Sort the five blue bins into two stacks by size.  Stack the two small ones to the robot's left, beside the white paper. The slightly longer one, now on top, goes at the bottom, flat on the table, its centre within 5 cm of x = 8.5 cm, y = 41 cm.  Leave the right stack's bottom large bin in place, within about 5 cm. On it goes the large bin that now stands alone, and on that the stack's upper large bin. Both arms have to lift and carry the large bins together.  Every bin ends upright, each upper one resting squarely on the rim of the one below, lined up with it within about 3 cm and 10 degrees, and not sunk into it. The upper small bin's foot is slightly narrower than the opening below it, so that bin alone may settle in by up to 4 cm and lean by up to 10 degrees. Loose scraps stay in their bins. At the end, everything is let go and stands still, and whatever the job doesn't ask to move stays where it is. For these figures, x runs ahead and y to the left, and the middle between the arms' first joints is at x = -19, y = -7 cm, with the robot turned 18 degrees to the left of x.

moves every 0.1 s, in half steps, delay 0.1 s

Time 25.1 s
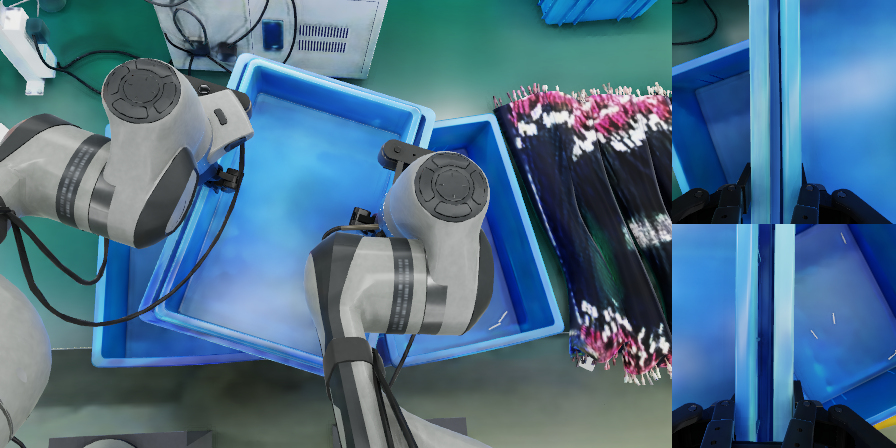C573 R539706306504599513596500471040e540605184 L468707328504599512596500471037e432596215

R435494478502512500490 L443490513504512500490
R437494478500512500490 L443490513502512500490
R437492478500512500490 L445488513502512500490
R435492478500512500490 L445488513502512500490
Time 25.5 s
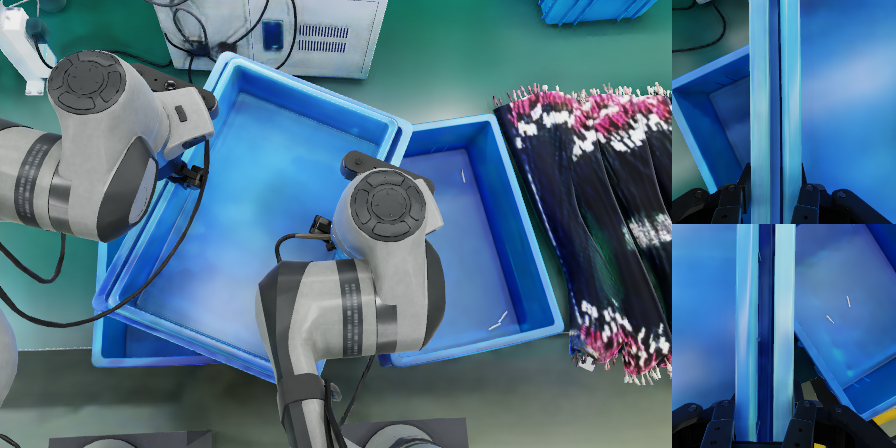C573 R526707302505599513593500463040e539607180 L457707329505599512593500463037e431596214

R435492480500512500490 L445488513502512500490
R435492480500512500490 L445490511502512500490
R437492480500512500490 L447488513502512500490
R437494480500512500490 L447488513502512500490
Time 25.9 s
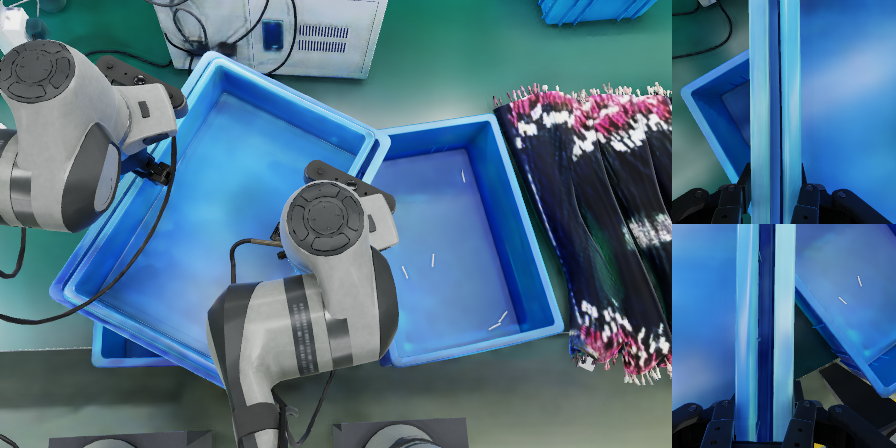C573 R512706298506599512589500455040e538608178 L446707331506599511589500455037e429596214

R435494480500512500490 L447490513502512500490
R435494480500512500490 L447490513502512500490
R435494482500512500490 L449490513502512500490
R441498483500512500490 L453494513502510500490
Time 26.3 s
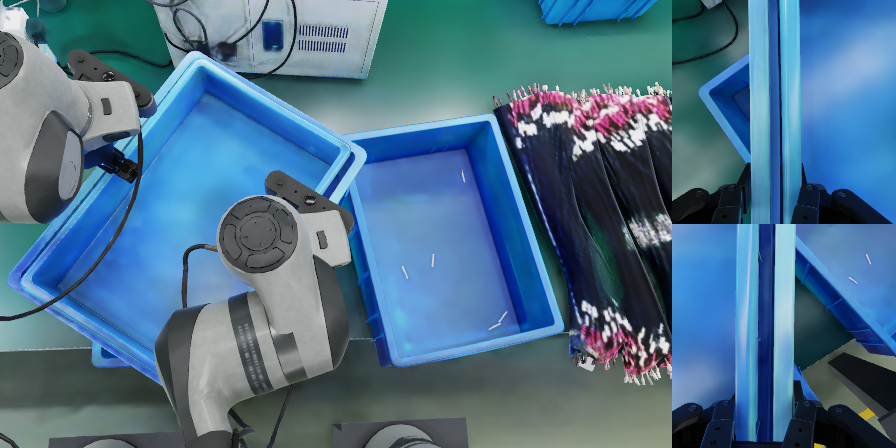C573 R499706294507599512585500448040e537609178 L435707333507599511585500447037e428596215

R453502487500510500490 L463498512502508500490
R463504490500508500490e497494512 L471498512502506500490
R469500492e499494512 L475496511502506500490
R480498495500504500490 L482492509
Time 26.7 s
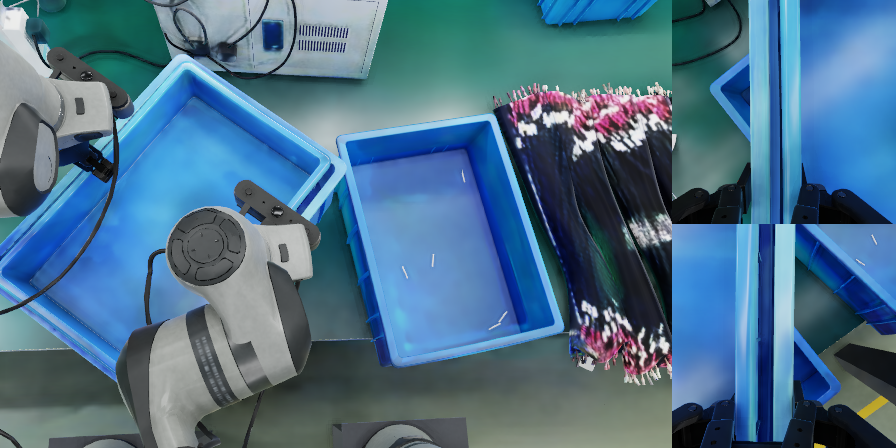C573 R489708291508599512582500443040e535608180 L428709334508599510582500442037e427596217

R490504497 L490500509
R498510500 L496504506
R500512500 L496508506
R500508500 L496502506
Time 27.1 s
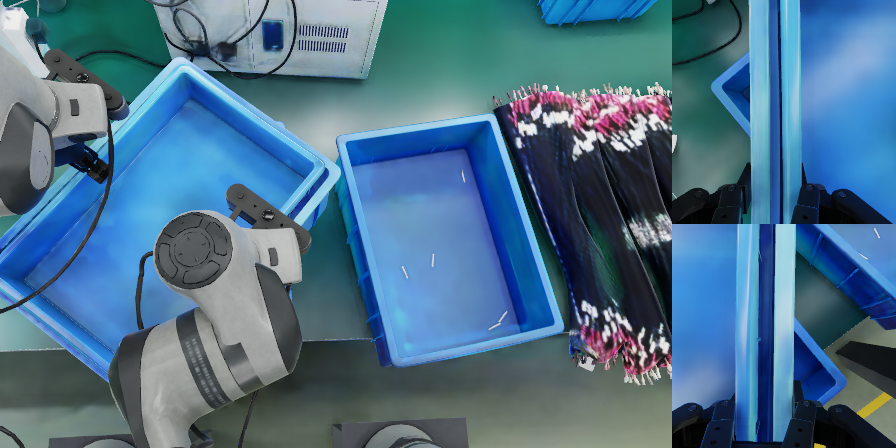C573 R487710291508599511581500442040e535607181 L427711334508599510581499442037e427596218

R498504498 L496498508
R498506500 L496498508
R500506500 L496502506
R500506500 L496500506
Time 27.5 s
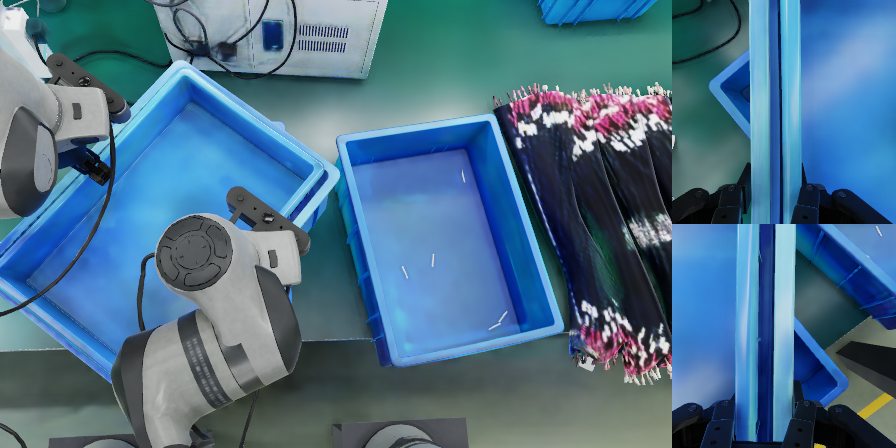C573 R487712291508599511581500442040e535607182 L427713334508599510581499441037e427596219

L496498506
L496496506
L496496506
L496496506
L496496506
L496496504
L496496504
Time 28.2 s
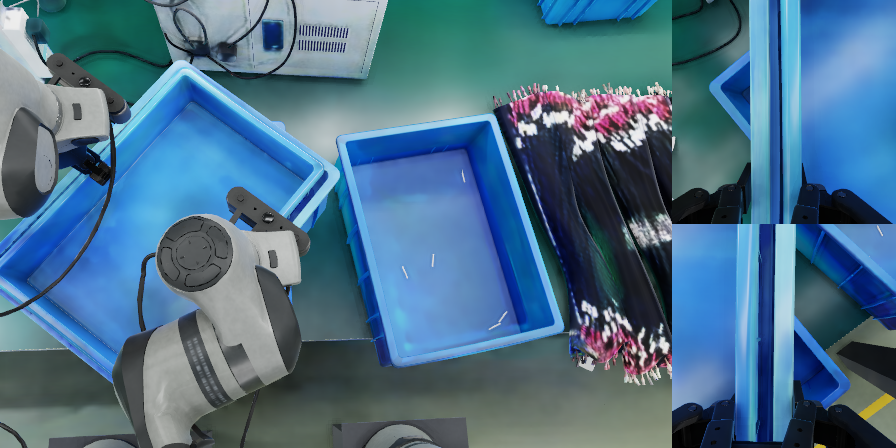C573 R487712291508599512581501441040e535607183 L427713334508599511581499441037e427596220

L498498504
R502502498500500500522 L498498504502500500525
R502502498500500500522 L498496504502500500525
R502502498500500498522 L498496502502500500525
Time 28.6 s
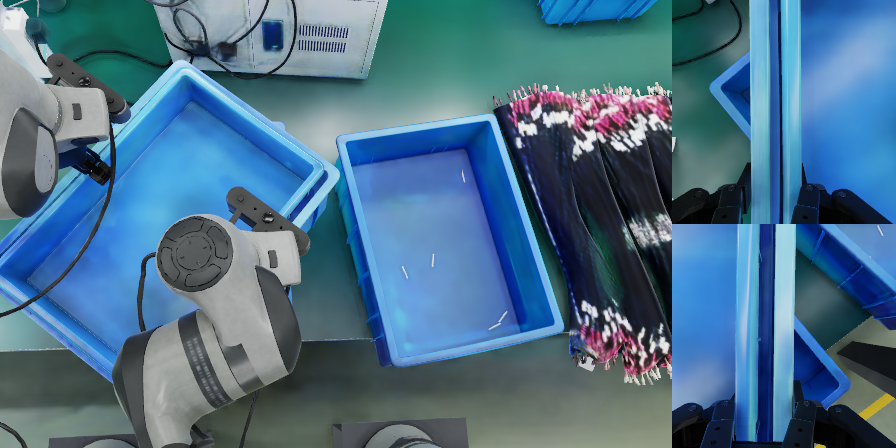C573 R487713291508599512581501441042e535607183 L427713335508599511581500441040e427596220

R500500500500500500517 L500502494498500500518
R500498500500500500508 L502504492498500500508
hold
hold
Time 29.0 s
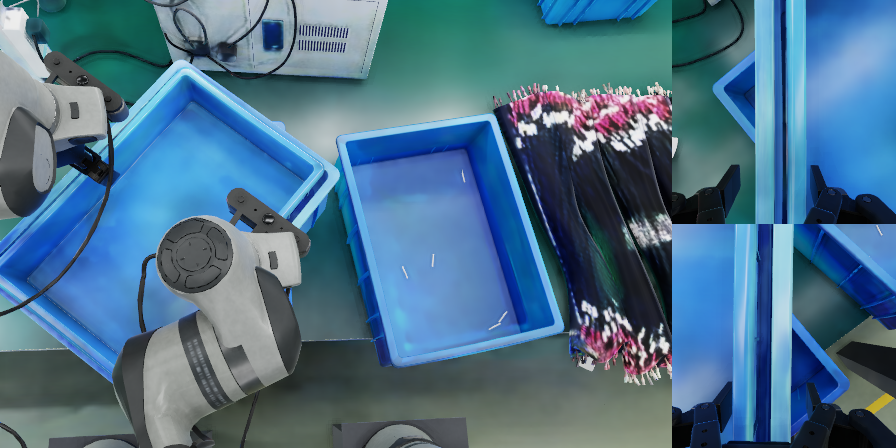C573 R487713291508599512581500441062e535607182 L426713335508599512581500441062e427596219

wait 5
R500472502 L502474500
R502446502 L502446502
R506426492498508500500 L499426510498494500500
R511430481496516500500 L491428519496488502500
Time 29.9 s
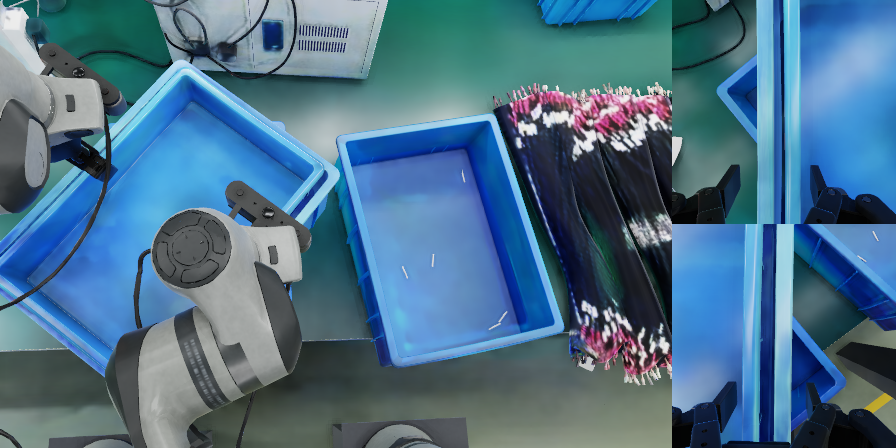C573 R487705291508599512580500441062e535608179 L427706335508599512582500442062e427596217

R516460469496526502500 L484464535496478502500
R520488461496534504500 L481490545494472502500
R522508457496536504494 L479510551494472502494
R520504457496536506494 L481504551494472504494
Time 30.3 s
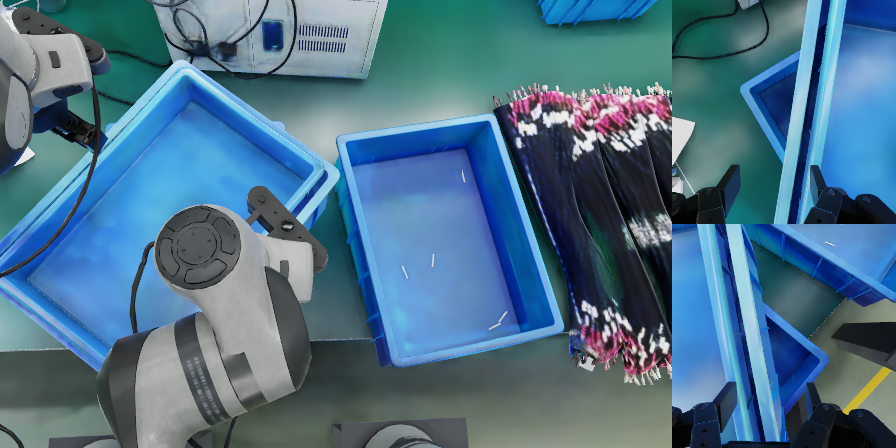C573 R491698284508599507566500425061e537613172 L423699342505599510590500457061e427596220

R518498457496536506492 L481496547494472502493
R520500457496536506500 L477500545492472502500
R520502457498538506495 L477502549492472502495
R518502459498538506500 L481502549494472502500
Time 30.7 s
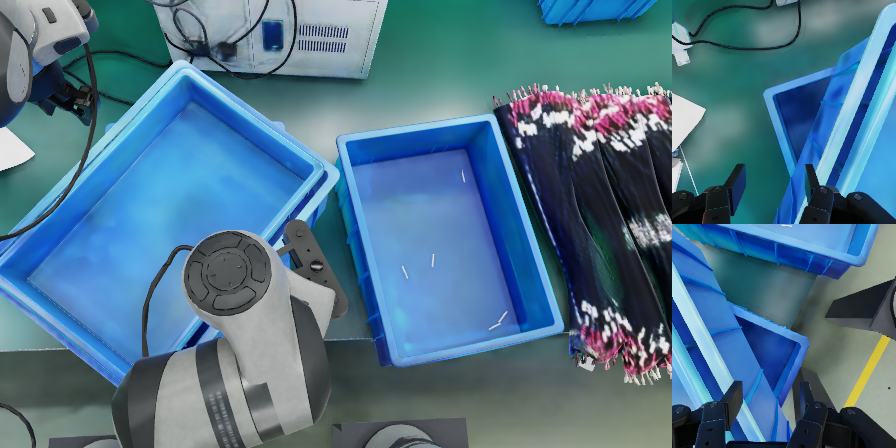C573 R495698276506600502543500410053e538620163 L419699351502600506597500477053e427598232

R520502459498536506500 L481500549494472500495
R518502457498536506500 L477500547494470500500
R516526463500534506500 L483526545494472498500
R512552465500530506500 L490552541494476498500
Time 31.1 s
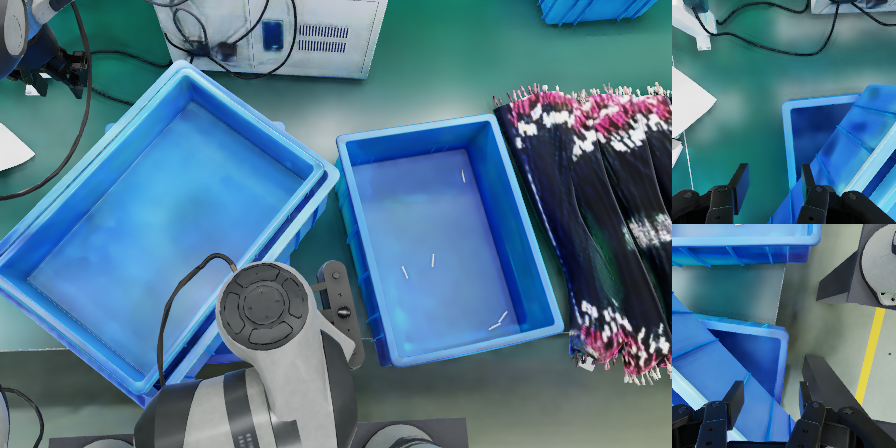C573 R499699267502600500518500402050e541628155 L415699360500600502600500499048e428602243

R505574486500518504495 L497574522496488498500
R496574502502506502495 L501572510
R490570509 L506564498
R490570507 L506568498
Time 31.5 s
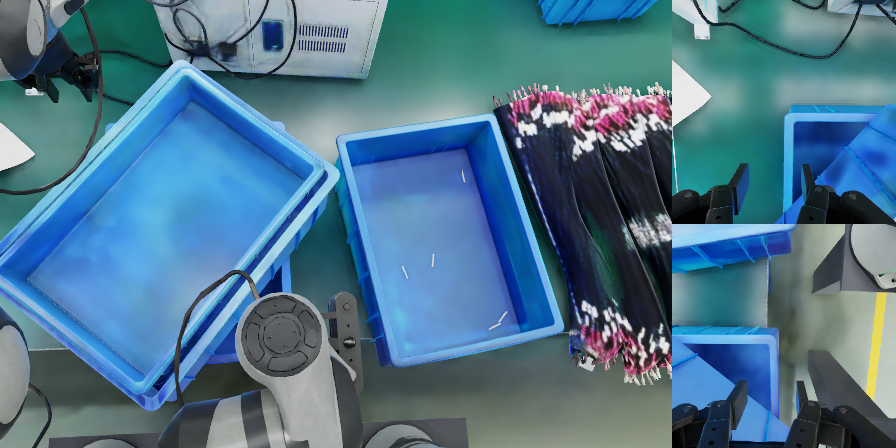C573 R500712264500600500507500400045e542633151 L414713364500600500600500507048e428606252

R492572506e475486515 L506572500
R492568506e471486516 L508568502
R496542508 L504540502
R494532506 L504530502
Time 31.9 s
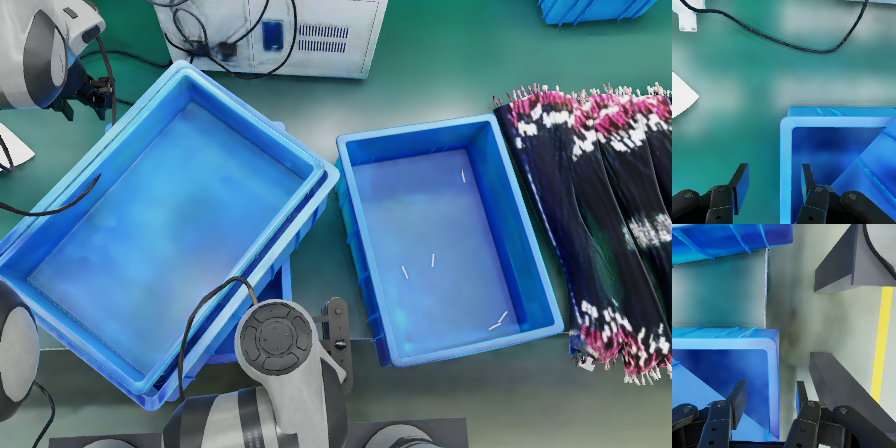C573 R499725265501600500507500400045e539630153 L415726363500600500600500507048e428608256

R494532504 L502530500
R496538504 L504538500
R498530506 L502530504
R496522504e478500507 L502520502
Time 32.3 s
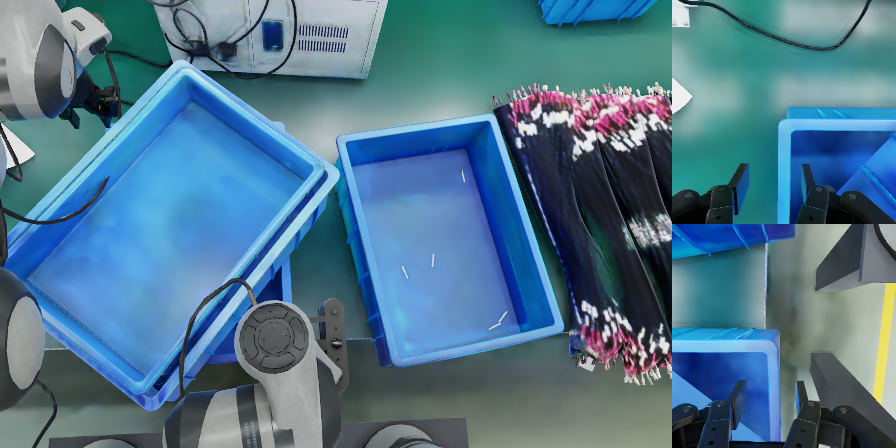C573 R498732265500600500507500400045e537628156 L416732362500600500600500507048e428609258

R498518504e480504503 L502516502
R498516504 L502520502
R498516504 L502518504
R496518502 L502518502
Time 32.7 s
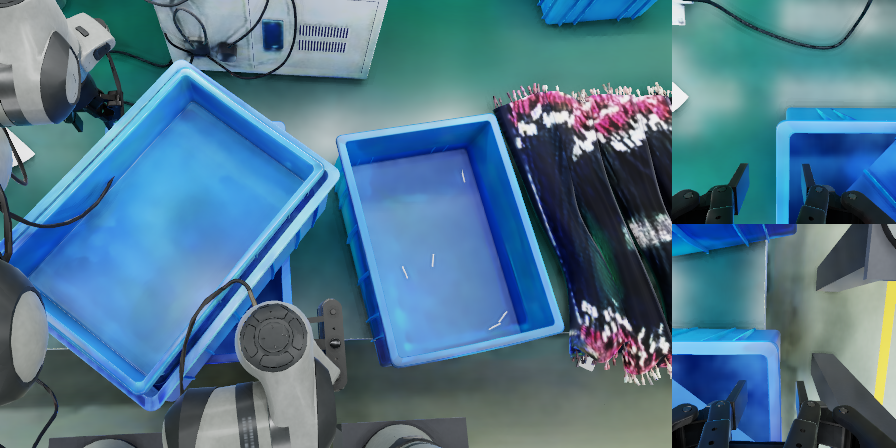C573 R498735265500600500507500400045e534627157 L416735362500600500600500507048e428610259

R498516504 L502516502
R498508504 L500510502
R500504502e490506499 L500504502
Re492506496
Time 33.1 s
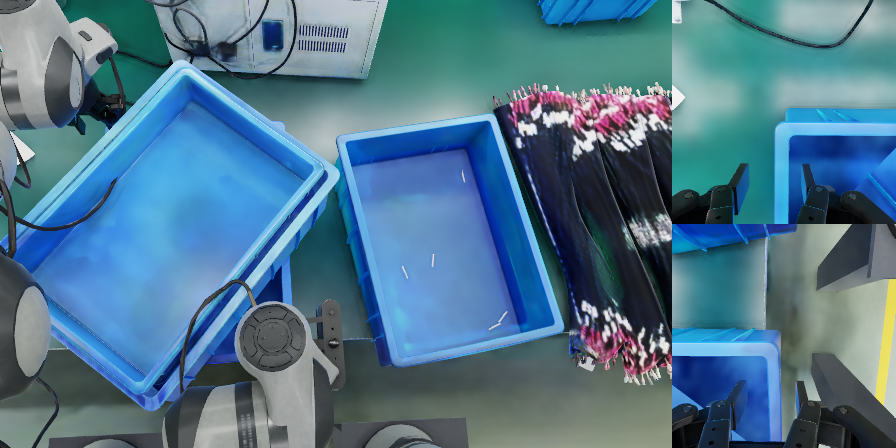C573 R498737265500600500507500400045e533626158 L416737362500600500600500507048e428611260

hold
hold
hold
hold
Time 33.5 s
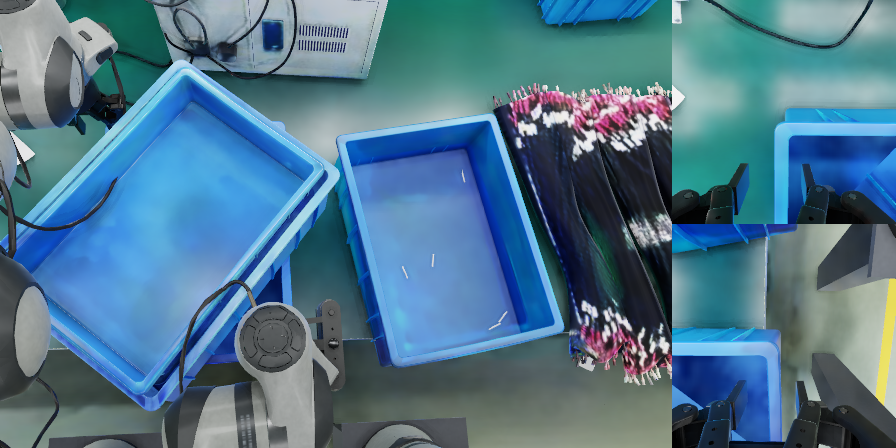C573 R498737265500600500507500400045e532627158 L416737362500600500600500507048e428611260

hold
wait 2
R498522500 L502524500
R496542502 L504544498
R496552504 L504556498
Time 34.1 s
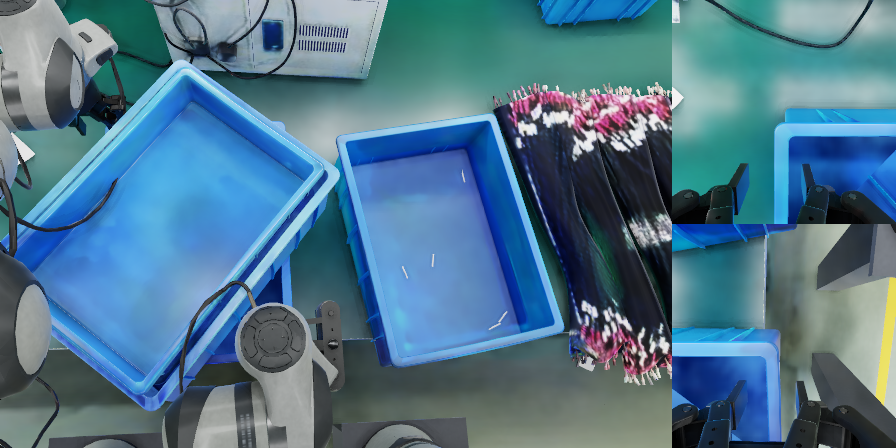C573 R498740265500600500507500400045e531626159 L416740362500600500600500507048e428612261

R496542504 L504542500
R496534500 L502528500
R496524500 L502520500
R496518500 L500520500
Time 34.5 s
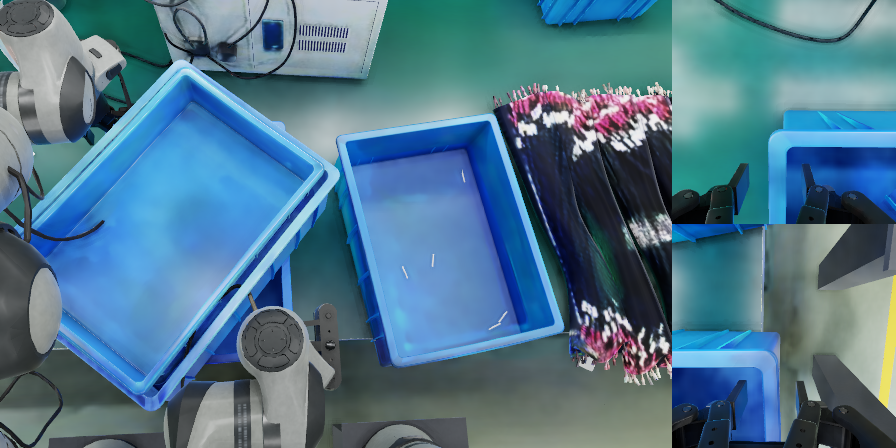C573 R498748266500600500507500400045e525623165 L417748362500600500600500507048e428615265

R496516502e480504507 L500516500
R498516500e480506505 L500516500
R500516502 L502514502
R498514502 L500514502
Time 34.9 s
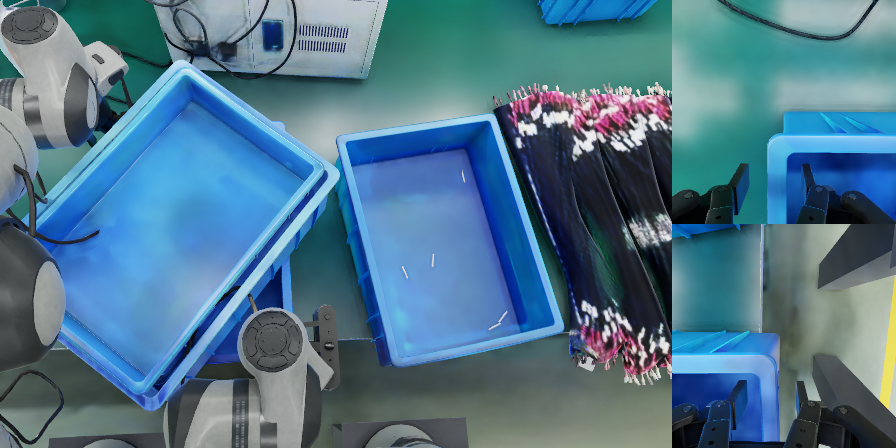C573 R497751266500600500507500400045e522623167 L417752362500600500600500507048e428616267

R498514500 L500514502
R496512500 L500512500
R498506500 L502506502
hold
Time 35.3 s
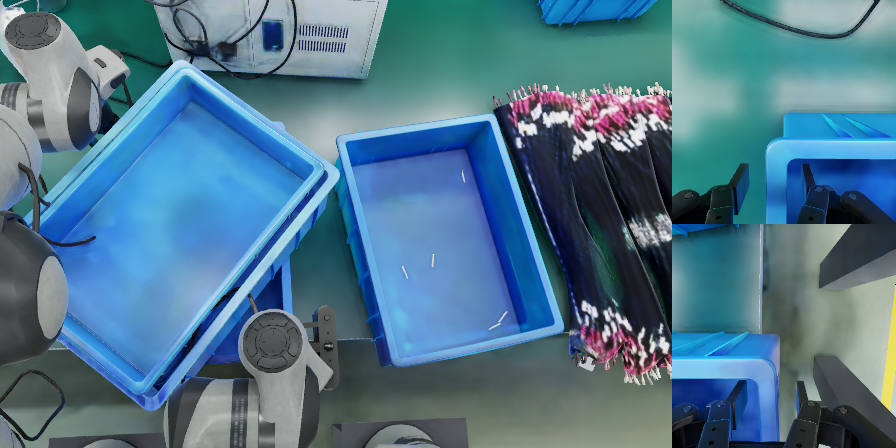C573 R497754266500600500507500400045e520623168 L417754362500600500600500507048e428617268

hold
hold
hold
R498500500500500500460 L500500500500500500460
R498500500500500500460 L500500500500500500460
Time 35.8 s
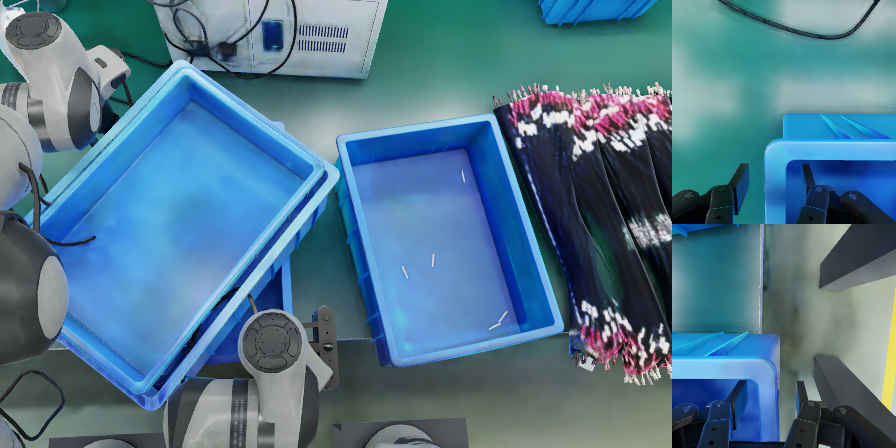C573 R497754266500600500507500400044e520623168 L417754362500600500600500507046e428617268

R500500500500500500460 L500500500500500500460
R500500500500500500466 L500500500500500500466
R500500500500500500476 L500500500500500500476
R500500498498500500483 L498500500500498500483
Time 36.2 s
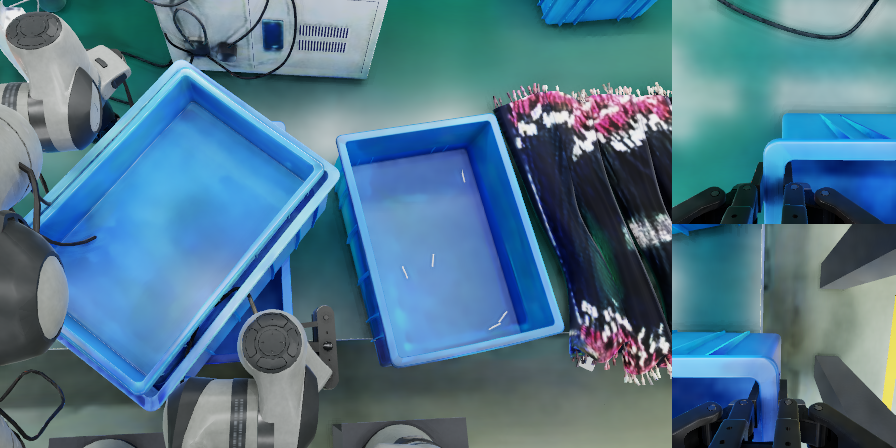C573 R497754266500600501507501400017e520622168 L417754362500600500600500507018e428617268

R500500498498500500483 L498500500500500500483
R500500498498500500483 L498500500500500500483
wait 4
R500472498 L498474500
R500446498 L498446500
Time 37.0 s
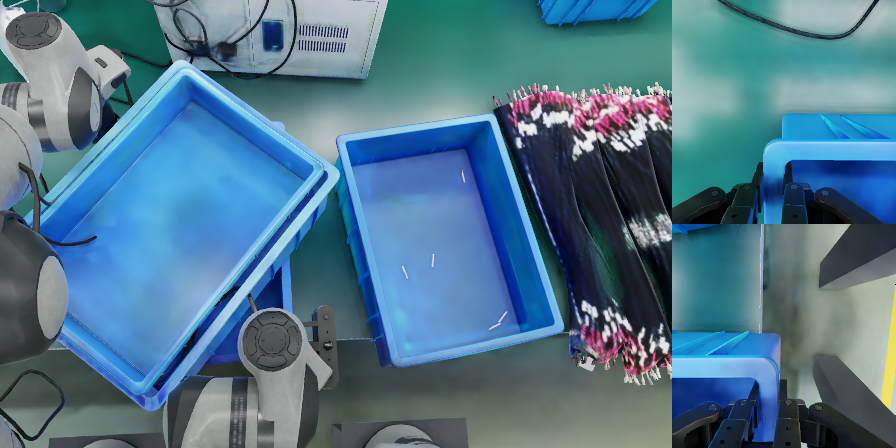C573 R497754266500600500507500400017e521623168 L417754362501600500600499507018e428617267

R500410502 L498406502
R500396506 L500380508
R502390504 L498378504
R500390502 L500384504
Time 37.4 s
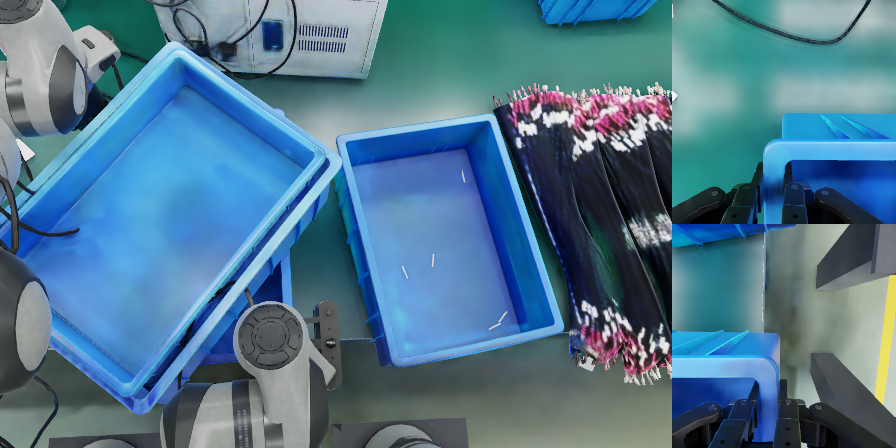C573 R497738265500600499507499400017e531627159 L417739361501600500600499507018e428611260

R500386506 L500382508
R498382504 L498378506
R516388505 L514384505
R534396506 L530392504502498502490
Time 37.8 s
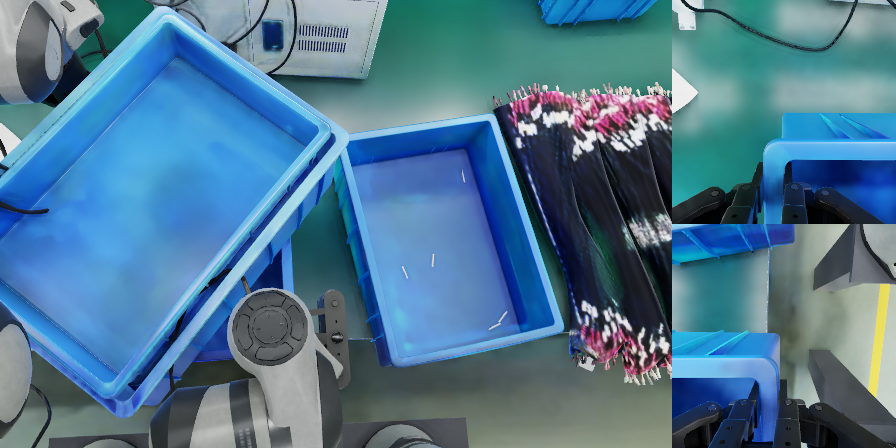C573 R498716265500600499507499400017e536633152 L417717361501600499600499507018e428606252

R559432509502498500490e497528484 L552428505
R567460510e493528484 L558458505502496502490
R565480508 L558478505
R565482510502496502490 L558480505
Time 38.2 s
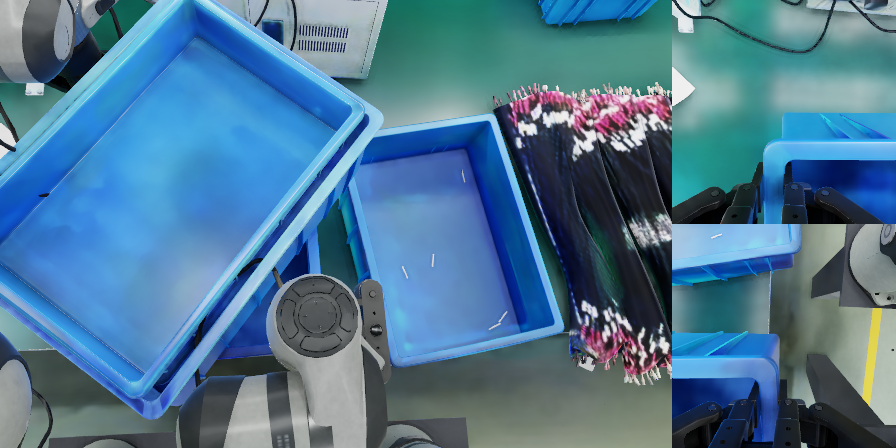C573 R509706266501600499508499400017e536637150 L428707361501600499600499508018e430604247

R565484510 L558480505502496502490
R567488512 L558486505
R569490512504498500490 L560486507
R569488512e470520498 L560486507504496502490
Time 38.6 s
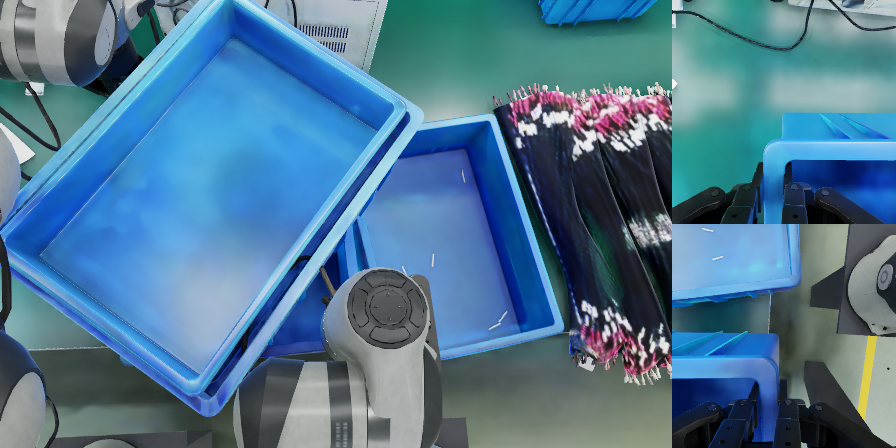C573 R523706267500600498510498401017e535639149 L440707361500600499599500510018e432604248

R567488512504496500490e466516502 L558486505
R569488514 L558486507
R569486514504496500490 L560488507502498500490
R569488514 L560486507
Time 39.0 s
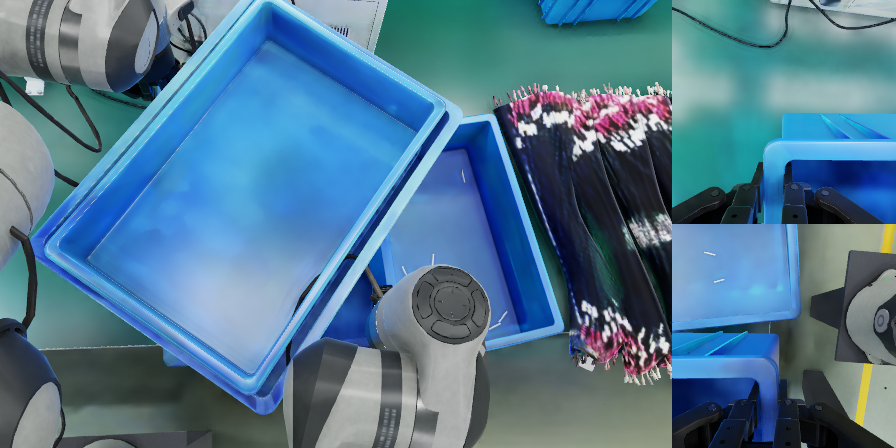C573 R538707269500600498512498401017e529641150 L453707360500600499599500512018e435604248

R569488514 L560486507502496500490
R571488516504496500490 L560486507
R571488516 L558486507
R571488516e462470538 L560486507502496502490
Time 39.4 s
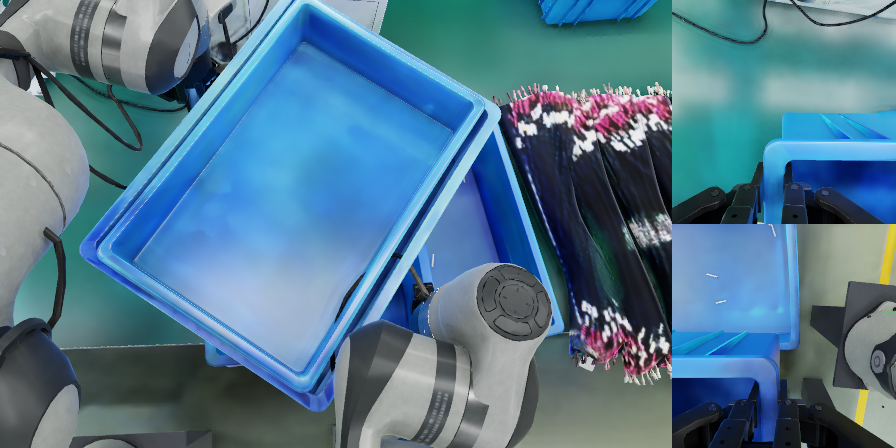C573 R552707270500600499514499401017e525637154 L465708360501600499599499514018e438605250

R571488516502496500490e464466542 L560486505
R573486516 L560484505
R575484516 L562486504504498500490
R573486516504496498490 L560486505504496500490
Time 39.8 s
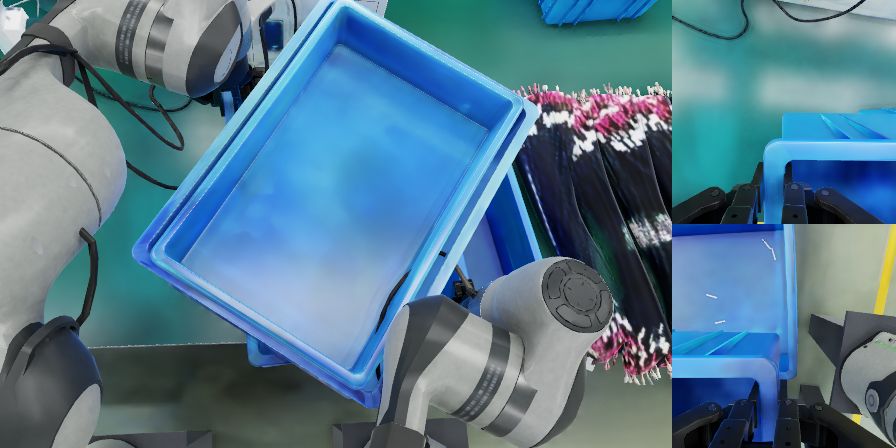C573 R566708271499600498516498401017e519629163 L478709360500600499599500516018e442607252

R573486516504496498490 L560486505
R575486518 L562486506
R575484516 L564486506502498502490
R575484518504496498490 L562484504
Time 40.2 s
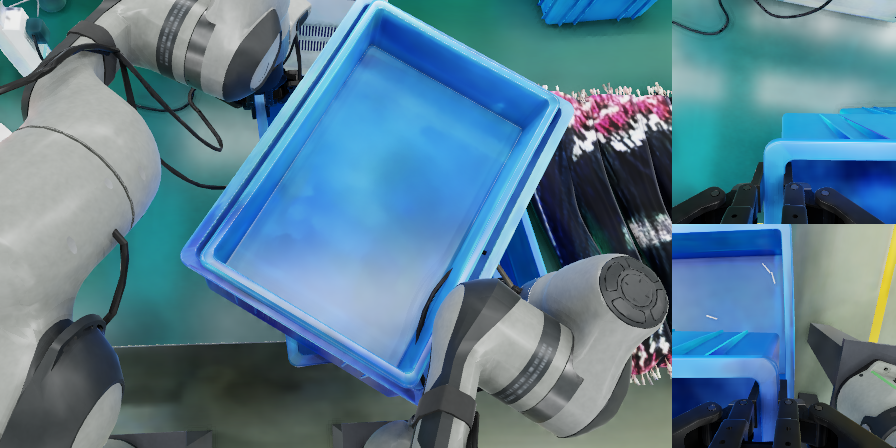C573 R580709273499600498517498402017e519620172 L491709360501600499598500518018e445609255

R575486518504496498490 L562484502502496502490
R577486518504496498490 L562486502
R575486518 L562486504502496500490
R577484518504498498490 L564486504
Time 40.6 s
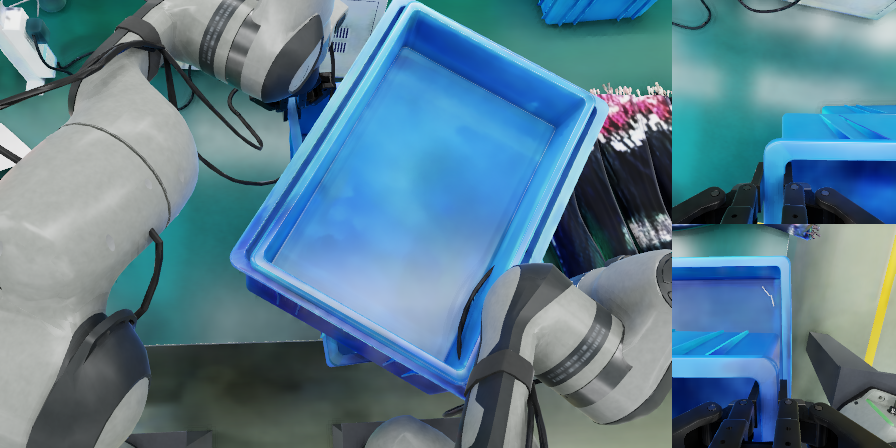C573 R594710274499600498519499402017e524610183 L503710360500600499598500520018e450613258

R577484518 L562486502
R573484516504496498490 L558486501502496502490
R551484513 L538484502
R539482514 L528484504
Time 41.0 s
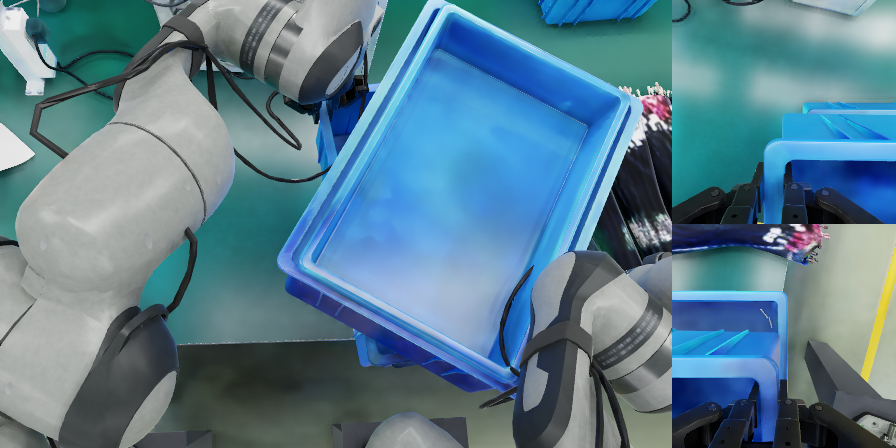C573 R608710276499600498521499402017e531603193 L515711360500600499598500521018e454616261

R535482512 L526484505
R543484512 L532484502
R541484512 L530484500
R529482512 L520484503
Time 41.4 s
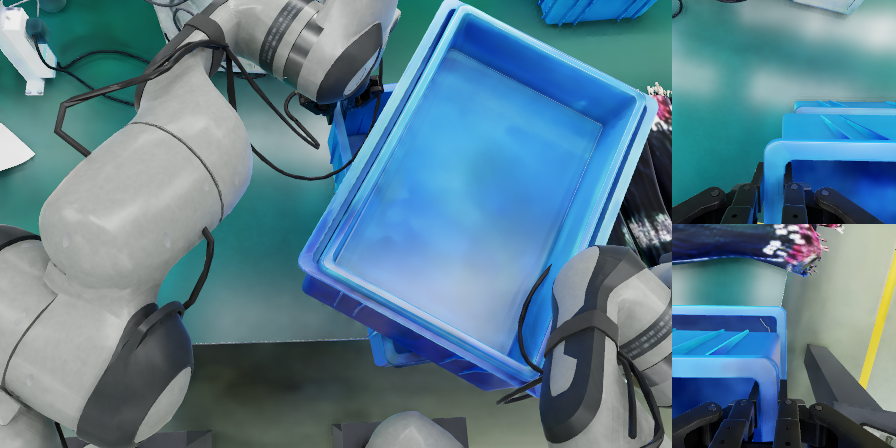C573 R613711276499600499522499402017e535601197 L520711360500600499598500522018e457619262

R525482513 L514482503502498500490
R525484511504498498490 L516484501
R527484508 L516484499
R525482509 L518484501
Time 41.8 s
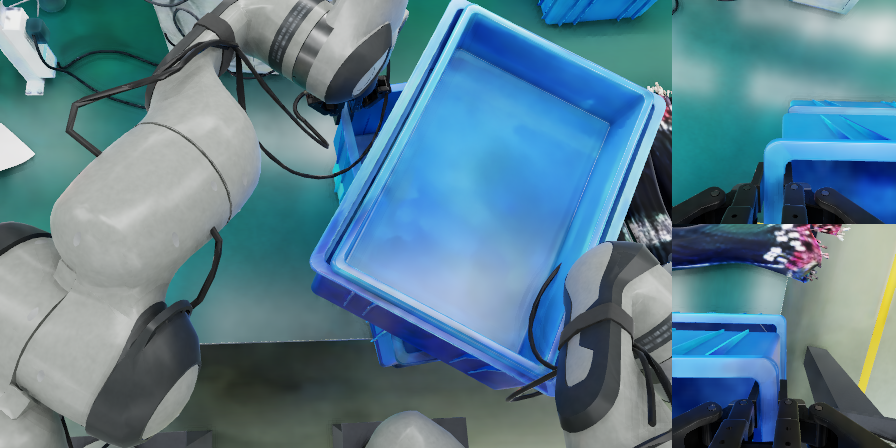C573 R617711277498600499522499403017e538600200 L523711360500600499597500523018e458620263

R523482509 L516484503
R517482509 L510482503
R513482509 L504482502
R510482507 L502482500
